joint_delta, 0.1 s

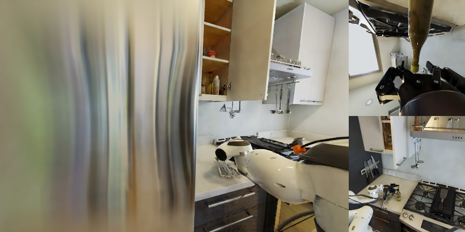R joints -74 -83 95 -142 -17 150 109, 536 -44 187, 42 -91 1, 91 42 -1, 75. Camera -61 706 444, 94 -34 -9, -33 -94 2

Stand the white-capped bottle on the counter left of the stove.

R526516484502501473482500
